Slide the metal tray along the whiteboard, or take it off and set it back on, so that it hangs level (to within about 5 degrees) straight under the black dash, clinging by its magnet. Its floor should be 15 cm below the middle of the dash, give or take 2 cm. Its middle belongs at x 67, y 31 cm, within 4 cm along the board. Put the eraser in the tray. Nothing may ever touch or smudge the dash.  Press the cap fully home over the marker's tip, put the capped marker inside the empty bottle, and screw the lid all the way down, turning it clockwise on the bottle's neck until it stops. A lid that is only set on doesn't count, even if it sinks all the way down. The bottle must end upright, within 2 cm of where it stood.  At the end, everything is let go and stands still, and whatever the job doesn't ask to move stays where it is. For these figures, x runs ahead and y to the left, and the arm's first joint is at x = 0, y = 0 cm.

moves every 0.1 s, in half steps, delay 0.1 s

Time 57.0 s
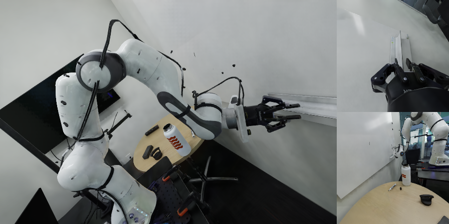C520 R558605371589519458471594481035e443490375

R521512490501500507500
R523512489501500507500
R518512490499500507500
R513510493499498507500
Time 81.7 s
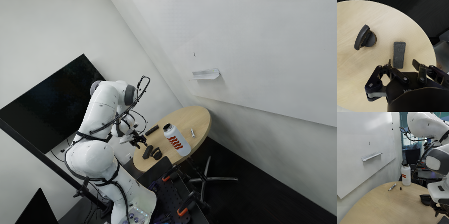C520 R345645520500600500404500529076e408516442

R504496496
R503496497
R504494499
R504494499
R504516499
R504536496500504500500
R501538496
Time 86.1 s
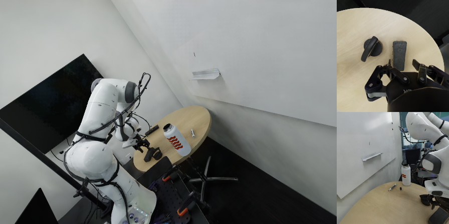C520 R351652509500600501405500530076e412514439

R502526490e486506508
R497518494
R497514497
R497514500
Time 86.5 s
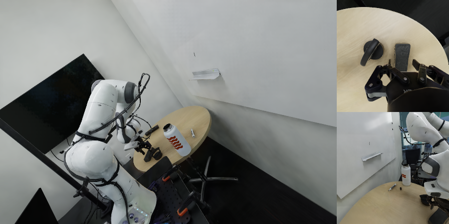C520 R351655508500600501405500530076e411515440

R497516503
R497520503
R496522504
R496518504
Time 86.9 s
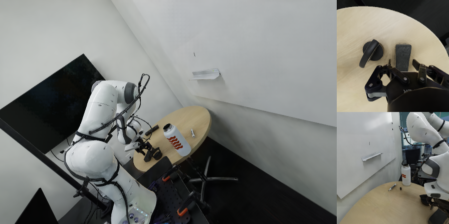C520 R351657507500600501405500530076e410516440

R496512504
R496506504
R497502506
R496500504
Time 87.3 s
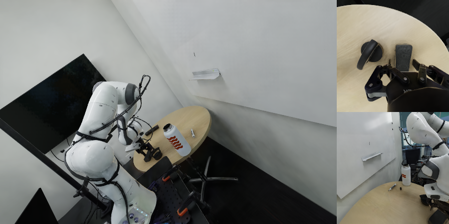C520 R351659507500600501405500530076e410517441

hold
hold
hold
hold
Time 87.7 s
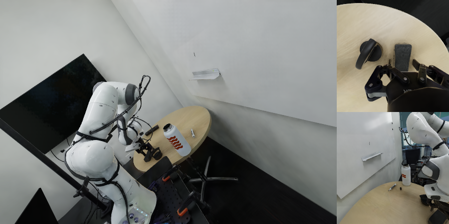C520 R351659508500600501405500530076e410517441

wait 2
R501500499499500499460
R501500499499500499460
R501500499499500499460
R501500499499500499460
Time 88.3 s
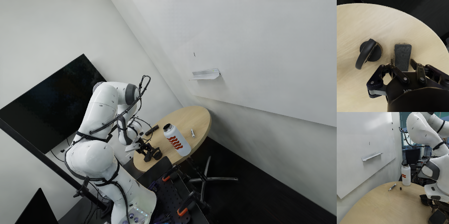C520 R351659508500600501405500530059e410517441

R501500499499500499460
R501500499499500499460
R501500499499500499460
R501500499499500499460
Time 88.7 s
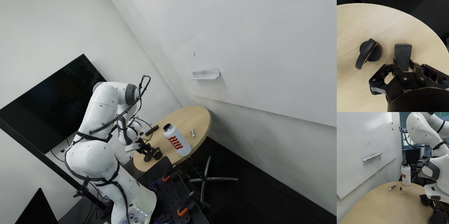C520 R351659508500600501405500530049e410517441

R501472499
R501442499
R525412503499496499490
R557388503499492496490
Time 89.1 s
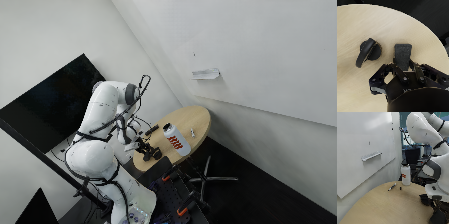C520 R350657509501600501405500530049e410516441

R598382502499486490490
R626386497499482487490
R639394493497478486490
R642398490496476484490e516402431
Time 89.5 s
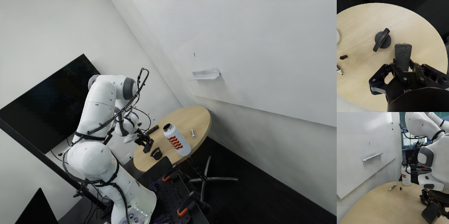C520 R362642514505600501404504527049e415508435

R637400491496476484490e506408432
R634400491496476484490
R632398491497476483490
R630398490497476483490
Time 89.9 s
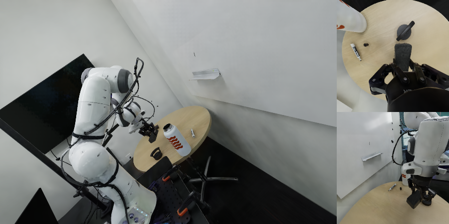C520 R382630516512599501402511518049e418499427

R630400487497476483490
R632402486496476484490
R629402483494476483490
R630404481494476483490e482432436
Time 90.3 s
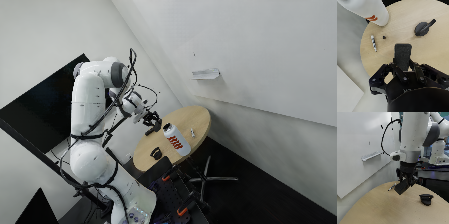C520 R405615518521598503402520507049e420490418

R629402480496476484490
R629400480496476484490
R629400477497476483490
R629400474496476484490
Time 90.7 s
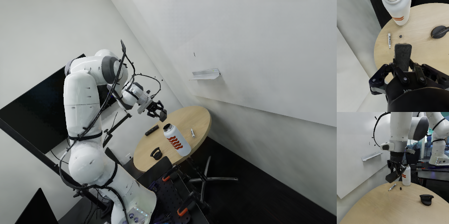C520 R424603518528596504404528498049e420484411

R626402471496476484490
R625402470496476484490
R626402469496476484490
R625402467496476484490
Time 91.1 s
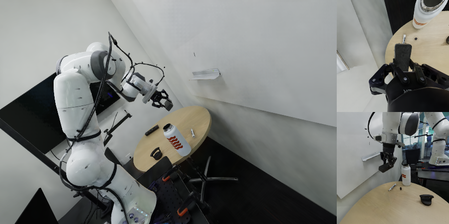C520 R442591516534594506407535489049e419479404

R623402466497476486490e461456449
R622404467499476484490e461458452
R620404469499474484490
R623404469500474483490
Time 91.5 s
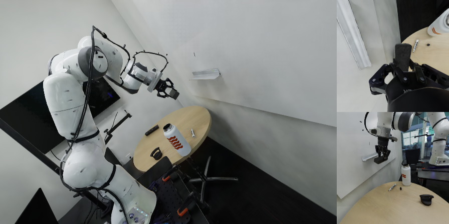C520 R461579512541591508411541480049e417475398

R625404467500476486490
R626404469500476486490
R616424478502478487490
R606444488500480489490
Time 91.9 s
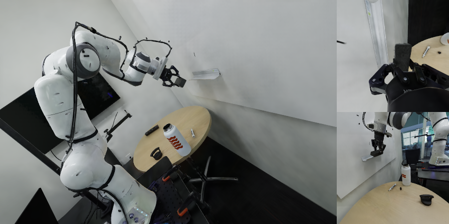C520 R483564507547587512418549471049e416472393

R574466495501484493490
R564492510501488496490
R558510522503490497490
R555520527501490499490
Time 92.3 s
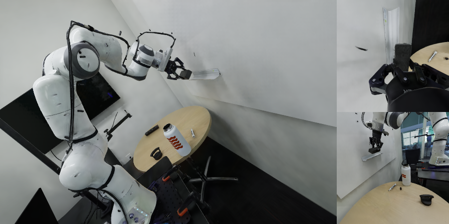C520 R492561506550586512420551468049e418473391

R549528530503490500490
R544528530503490500490
R538524527501492499490
R532516524501492499490
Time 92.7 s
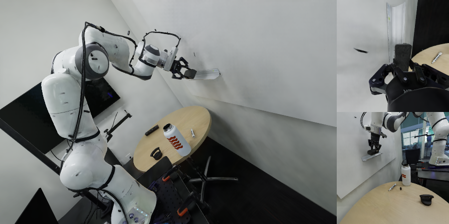C520 R498565508550586513420551468049e423476393

R527512521501492499490
R522510517501492499490
R521512513501494499490
R520512511501494499490
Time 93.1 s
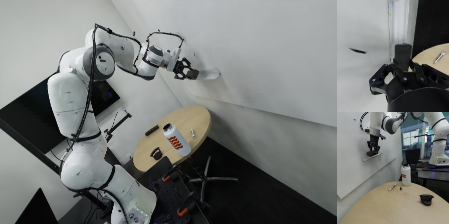C520 R501567510549586514420551467049e426479395

R520514511501494499490
R517508511501494499490
R514504511501494499490
R513500510501494499490
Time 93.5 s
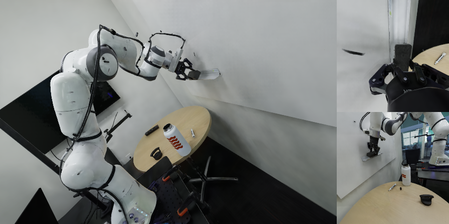C520 R502570510549586513420550467049e428481395

R511496509501494496490
R510496507501494496490e494498506
R510496507500494497490
R508496506501494499490
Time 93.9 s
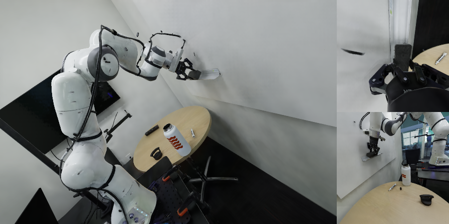C520 R503570510549586514420551467049e428481396

R504494504
R501496501
hold
R497500497
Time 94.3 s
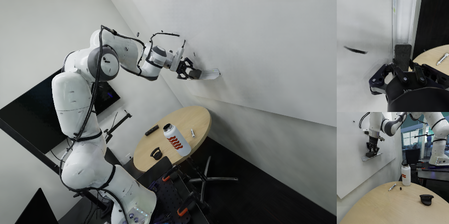C520 R504570511550585516422552465049e428481396

R496500496
R496500496
R496498496
R497498497
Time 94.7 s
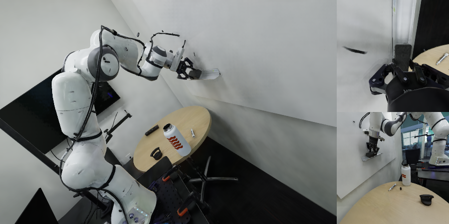C520 R504570512549586516421551465049e428481396

R497498497
R499498496
R499498496
R499500496
R499500496
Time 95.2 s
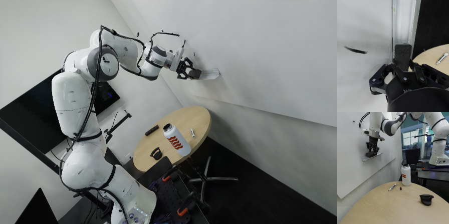C520 R504569512549586516421551466049e428481396

R499502496
R497502497
hold
hold
hold
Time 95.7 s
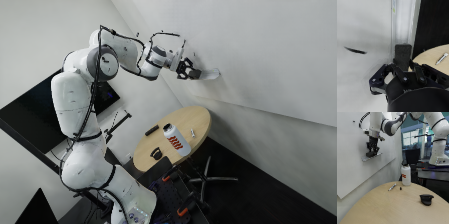C520 R503569511549586515421551465049e427481396

hold
hold
R500500500500500500514
R500500500500500500514
R500500500500500500514
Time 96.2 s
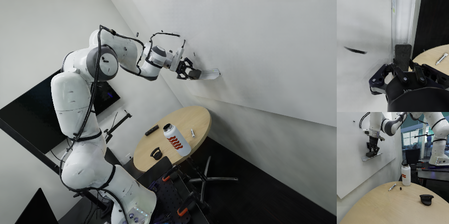C520 R503569511549586515421551465054e427481396

R500500500500500500509
hold
hold
R486474494
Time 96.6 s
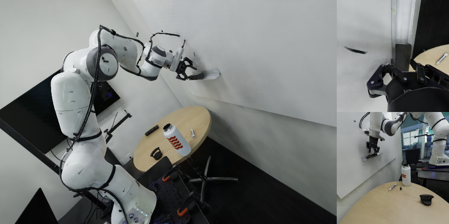C520 R503569511549586515421551465063e427480396

R470450490
R442448490496502501500
R420456487493506504500
R420474484490506504500
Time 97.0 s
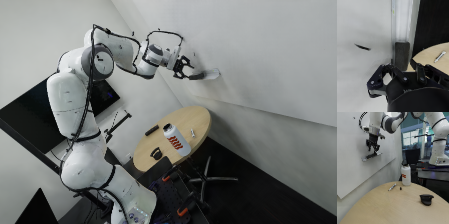C520 R498563511548586515420550466063e423478395

R417502487487510507500
R419522489486512508500
R414538495486516511500
R435532499491514508500
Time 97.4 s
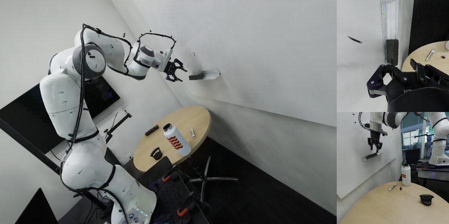C520 R485565510545589508418545465063e418475396

R439540504491514508500
R442550504490516510500
R436564507487518513500
R450554509491514511500
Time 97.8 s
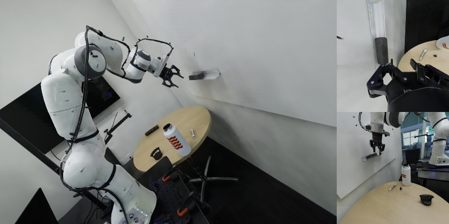C520 R476570509542591500414540468063e418475398

R459566515491514511474
R469576514490516513474
R469588517489518514476
R477572520491514511486
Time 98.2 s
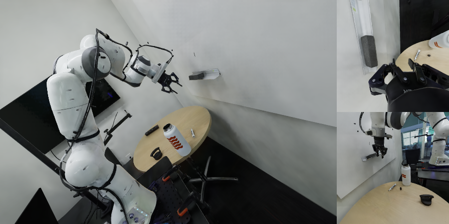C520 R469580508538592493411534470041e419478402

R479576524491514511495
R480582522491516511500
R479592521490518513500
R483576522491514511500e525556554
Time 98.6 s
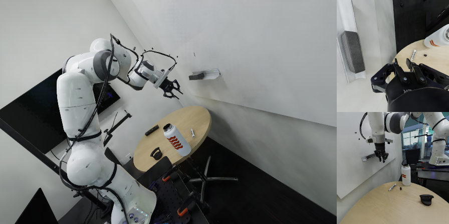C520 R465591508532594486408528473036e423484407

R481580521490514510500e524562555
R479584521489516511500
R473592521487518513500
R479576521490516510500
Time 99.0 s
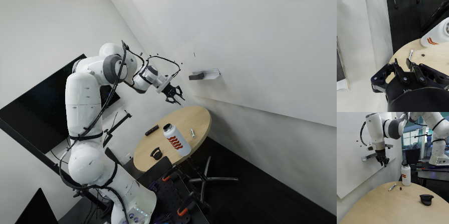C520 R462600508528594481406523476036e425489412

R477584520490516510500
R476588518489516511500
R473598515486518511500
R477582517489516508500
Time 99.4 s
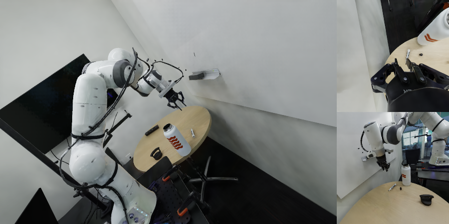C520 R458612508521594474403517481036e427497419

R477586517487516510500
R474592517487516510500
R472600514486518511500
R477584514489516508500
